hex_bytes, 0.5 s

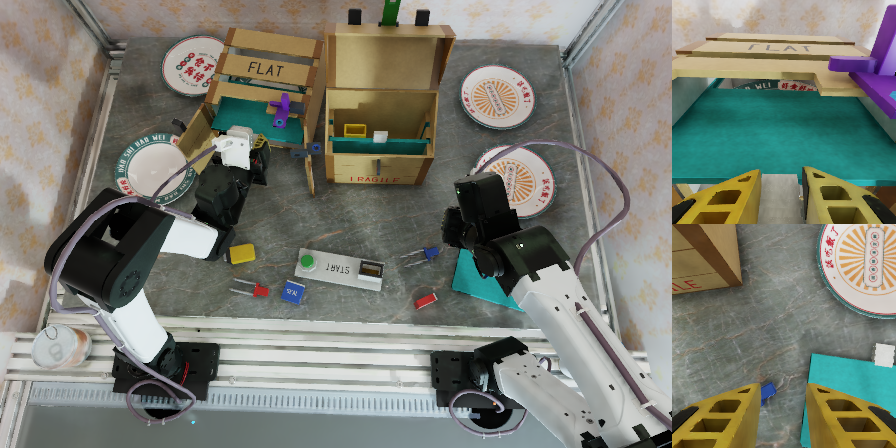R 226 711 241, 7 87 49, 99 2 -17, 28. L -177 744 435, 19 17 97, 98 -5 -19, 25. Camera 844, -1 95 32, 100 1 0

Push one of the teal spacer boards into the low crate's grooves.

800800800800800800B448617FD9D97EA7EC810FFF
